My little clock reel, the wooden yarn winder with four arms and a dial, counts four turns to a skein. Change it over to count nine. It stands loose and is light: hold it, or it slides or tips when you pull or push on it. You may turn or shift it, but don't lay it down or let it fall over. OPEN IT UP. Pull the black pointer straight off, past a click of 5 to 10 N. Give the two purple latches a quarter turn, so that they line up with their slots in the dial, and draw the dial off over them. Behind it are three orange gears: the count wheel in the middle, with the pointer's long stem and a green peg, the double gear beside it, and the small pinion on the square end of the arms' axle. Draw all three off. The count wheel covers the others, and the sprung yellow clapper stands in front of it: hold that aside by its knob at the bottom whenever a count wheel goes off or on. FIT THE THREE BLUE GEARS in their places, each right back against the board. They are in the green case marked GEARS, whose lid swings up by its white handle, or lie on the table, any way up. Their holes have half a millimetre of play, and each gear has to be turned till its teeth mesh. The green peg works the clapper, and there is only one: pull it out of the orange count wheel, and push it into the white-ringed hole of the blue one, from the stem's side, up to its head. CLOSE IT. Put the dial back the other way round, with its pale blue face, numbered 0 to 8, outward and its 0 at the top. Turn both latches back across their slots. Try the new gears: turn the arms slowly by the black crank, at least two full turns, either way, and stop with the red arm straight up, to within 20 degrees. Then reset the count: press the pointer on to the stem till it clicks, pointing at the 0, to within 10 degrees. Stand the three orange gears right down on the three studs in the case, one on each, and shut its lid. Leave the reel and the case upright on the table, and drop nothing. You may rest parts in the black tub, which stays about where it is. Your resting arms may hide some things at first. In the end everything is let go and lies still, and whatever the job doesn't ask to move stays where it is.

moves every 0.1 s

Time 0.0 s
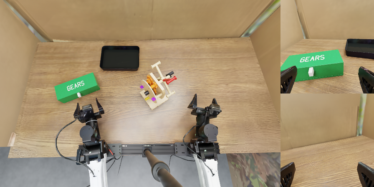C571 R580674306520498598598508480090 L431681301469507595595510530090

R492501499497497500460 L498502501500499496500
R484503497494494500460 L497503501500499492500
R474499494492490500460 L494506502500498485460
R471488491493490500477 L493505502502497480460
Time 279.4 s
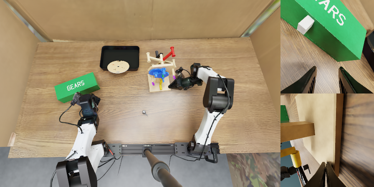C571 R544720335419558495558581505000 L426705316469564570555451568033

R504533481493495489500 L505485519492511524500
R504533481493495489500 L505485519492511524500
R504533481493495489500 L506485520492511524500
R504533481493495489500 L507485520492512524500
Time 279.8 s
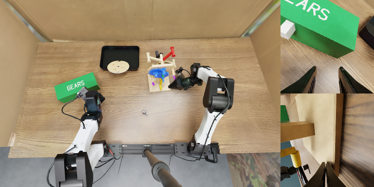C571 R544720335419558495558581505000 L430705319467565568571469564033

R504533481493495489500 L508485520492512524500
R504533481493495489500 L508485520492512524500
R504533481493495489500 L509486520492512524500
R504533481493495489500 L509486520493512524500
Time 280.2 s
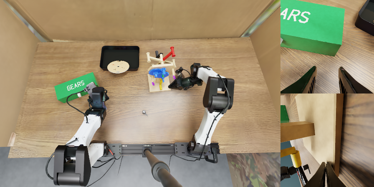C571 R544720335419558495558581505000 L435705323464566566586495552033

R504533481493495489500 L509486521493512524500
R504533481493495489500 L510486521493512524500
R504533481493495489500 L511486521493512524500
R504533481493495489500 L512486521493512524500
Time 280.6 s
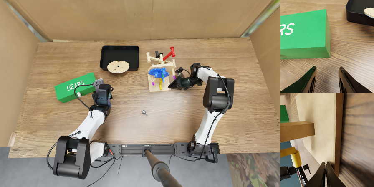C571 R544720335419558495558581505000 L438705326461565566591515539033

R504533481493495489500 L512487521493512524500
R504533481493495489500 L512487521493512524500
R504533481493495489500 L513487521493512524500
R504533481493495489500 L514487521493512524500
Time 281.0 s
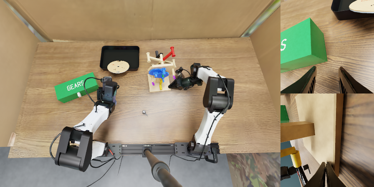C571 R544720335419558495558581505000 L443705330458563565589541519033

R504533481493495489500 L514487521493512524500
R504533481493495489500 L515488520493511524500
R504533481493495489500 L515488520493511524500
R504533481493495489500 L516488521493511524500
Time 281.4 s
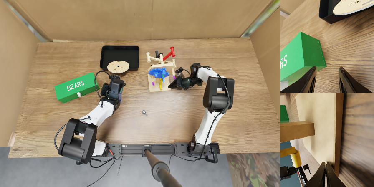C571 R544720335419558495558581505000 L448705333455561565581558503033

R504533481493495489500 L516488521494512524500
R504533481493495489500 L518489521494512524500
R504533481493495489500 L518489521494512524500
R504533481493495489500 L520488522495511524500
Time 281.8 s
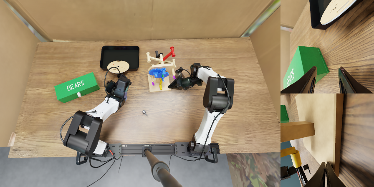C571 R544720335419558495558581505000 L453706337451557566563575482033

R504533481493495489500 L520488523495511524500
R504533481493495489500 L521488523495511524500
R504533481493495489500 L521489522495511524500
R504533481493495489500 L522489522495511524500
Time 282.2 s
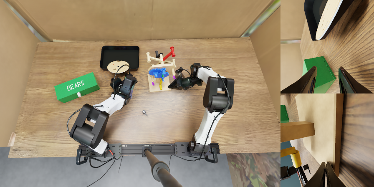C571 R544720335419558495558581505000 L459706342449552568541585466033

R504533481493495489500 L523490522495511524500
R504533481493495489500 L523491522495510524500
R504533481493495489500 L524492522495510524500
R504533481493495489500 L518492517498506518500
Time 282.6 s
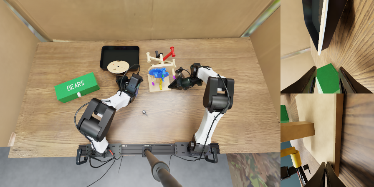C571 R544720335419558495558581505000 L465706346447547571517587455033

R504533481493495489500 L516492516499505515500
R504533481493495489500 L515492516500503513500
R504533481493495489500 L516493517501503512500
R504533481493495489500 L513493513502502508500
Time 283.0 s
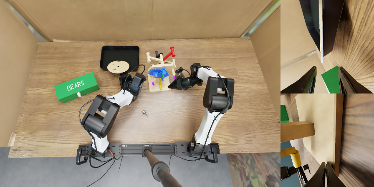C571 R544720335419558495558581505000 L467707349446544572504587450033

R504533481493495489500 L511494512503501506500
R504533481493495489500 L511494513504499503500
R504533481493495489500 L512496514504499503500
R504533481493495489500 L512496514504499502500
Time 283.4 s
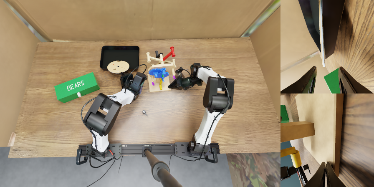C571 R544720335419558495558581505000 L469707351446543572500586449033

R504533481493495489500 L512497514504499502500
R504533481493495489500 L511495512504499501500
R504533482493495489500 L510494509504499501500
R504533481493495489500 L509493508504499501500
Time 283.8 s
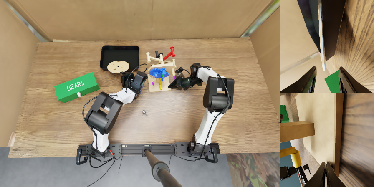C571 R544720335419558495558581505000 L469708353446543572499586449033

R504533482493495489500 L508494507504498501500
R504533481493495489500 L508494507504498501500
R504533482493495489500 L508495507504498500500
R504533481493495489500 L506496505504499500500
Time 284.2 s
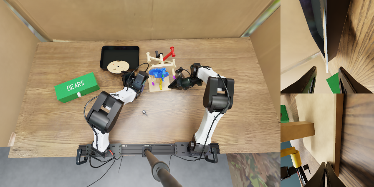C571 R544720335419558495558581505000 L471707354445541573499587450033

R504533481493495489500 L503497502503499500500
R504533481493495489500 L501498501
R504533481493495489500
R504533481493495489500
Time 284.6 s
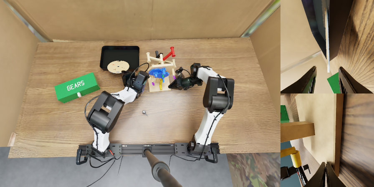C571 R544720335419558495558581505000 L471706354444540573498587451033

R504533481493495489500
R504533481493495489500
R504533482493495489500
R504533481493495489500
R504533481493495489500 L499503505
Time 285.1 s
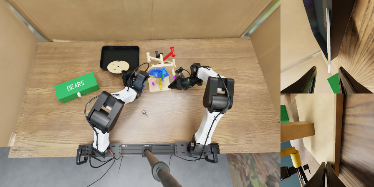C571 R544720335419558495558581505000 L471706355444539573499588453033

R504533481493495489500 L498506509501500499500
R504533481493495489500 L496508512
R504533481493495489500 L495509511500500501500
R504533481493495489500 L494507509
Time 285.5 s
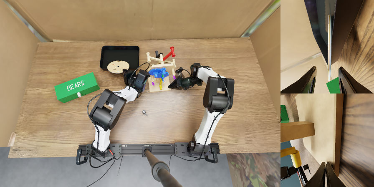C571 R544720335419558495558581505000 L473708358445537575501590456033

R504533482493495489500 L492506508
R504533481493495489500 L492505508
R504533481493495489500 L492505508
R504533481493495489500 L493505509
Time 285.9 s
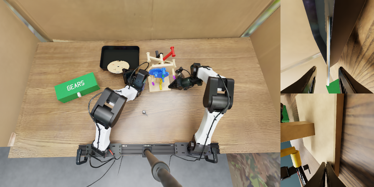C571 R544720335419558495558581505000 L472709359444537574500590456033

R504533481493495489500 L493505509499501500500
R504533481493495489500 L494505509
R504533481493495489500 L495504506
R504533481493495489500 L496504504497501501500
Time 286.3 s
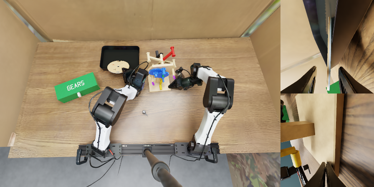C571 R544720335419558495558581505000 L471710361444536575500590457033

R504533481493495489500 L496503503
R504533481493495489500 L496503502
R504533481493495489500 L495504501
R504533481493495489500 L495504502
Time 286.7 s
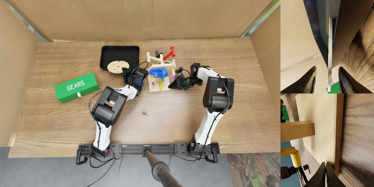C571 R544720335419558495558581505000 L471709361444536575500590457033

R504533481493495489500 L496504501
R504533481493495489500 L497503501
R504533481493495489500 L500502500
R504533481493495489500
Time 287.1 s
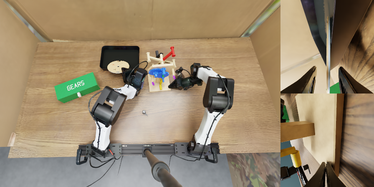C571 R544720335419558495558581505000 L470710362444537574499589455033

R504533481493495489500
R504533481493495489500
R504533481493495489500
R504533481493495489500 L499500500500500500466
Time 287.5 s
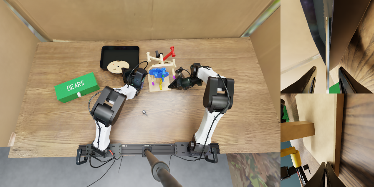C571 R544720335419558495558581505000 L470710362445537574499589455022

R504533481493495489500 L499500500500500500466
R504533481493495489500 L499500500500500500489
R504533481493495489500
R504533481493495489500
R504533481493495489500
R504533481493495489500
R504533481493495489500
R504533481493495489500
R504533481493495489500
R504533481493495489500
R504533481493495489500
R504533481493495489500
R504533481493495489500
R504533481493495489500 L500491500503500499497
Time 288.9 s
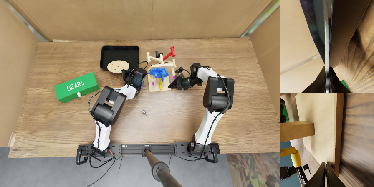C571 R544720335419558495558581505000 L470710362445537575500589455004

R504533481493495489500 L500483501505500497497
R504533481493495489500 L497474498504500498497
R504533481493495489500 L494465496503500499497
R504533481493495489500 L491457492501500500497
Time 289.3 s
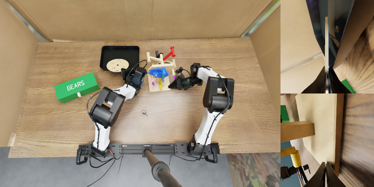C571 R544720335419558495558581505000 L469706362445536575500590456004

R504533481493495489500 L489456489498500501497
R504533481493495489500 L489456489
R504533481493495489500 L491455492
R504533481493495489500 L493455492502502496497
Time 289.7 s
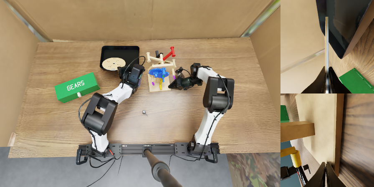C571 R544720335419558495558581505000 L466696359443538573498588452004

R504533481493495489500 L495456490503503493497
R504533481493495489500 L498463484503506486497
R504533481493495489500 L501473477503508480497
R504533481493495489500 L503485472502508476497
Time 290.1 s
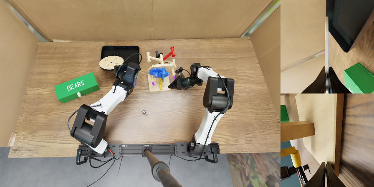C571 R544720335419558495558581505000 L463685354451543576505588453004

R504533481493495489500 L505493472502509473497
R504533481493495489500 L508497474503509471497
R504533481493495489500 L509497475503509471497
R504533481493495489500 L511497476503509471497
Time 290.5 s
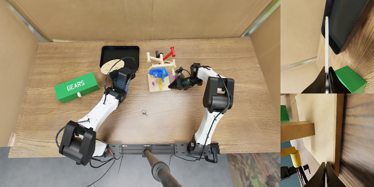C571 R544720335419558495558581505000 L463683346469551580524586454004

R504533481493495489500 L512497476504509470497
R504533481493495489500 L514497477504509470497
R504533481493495489500 L516497478504510470497
R504533481493495489500 L517496478504511470496
